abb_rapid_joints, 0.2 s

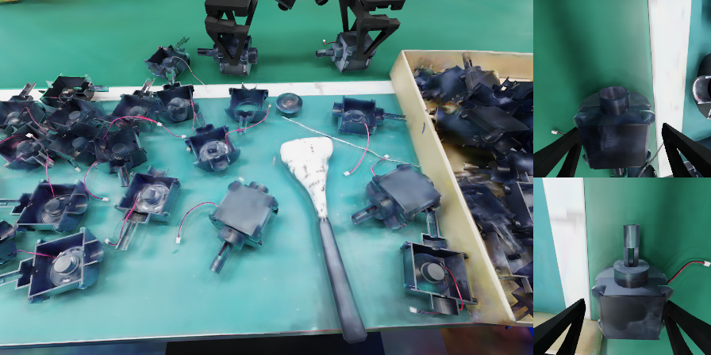R joints -96 18 110 -44 -87 72 67, 677 -149 52, -4 1 -100, 99 13 -3, 76. L joints 98 -12 -112 50 92 -62 -70, 663 80 51, -2 0 -100, -99 13 2, 77. Torso joints 180. Base. Camera 219 27 316, 51 -1 -86, 0 -100 0
T_ROB_R: MoveAbsJ [-96.2,17.6,110.2,-44.1,-87.5,72.3,67.4], vmax, fine, tool0;
T_ROB_R: g_MoveTo 76.4;
T_ROB_L: MoveAbsJ [97.5,-12.3,-112.4,49.8,92.0,-61.7,-69.6], vmax, fine, tool0;
T_ROB_L: g_MoveTo 76.6;
Set_torso [180.0];
Set_base [0.0,0.0,0.0];

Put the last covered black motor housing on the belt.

T_ROB_R: MoveAbsJ [-100.0,17.6,112.6,-43.7,-93.2,73.3,70.2], vmax, fine, tool0;
T_ROB_R: g_MoveTo 78.0;
T_ROB_L: MoveAbsJ [100.8,-12.3,-112.9,49.8,97.1,-62.4,-73.0], vmax, fine, tool0;
T_ROB_L: g_MoveTo 77.8;
Set_base [-0.1,0.0,0.0];
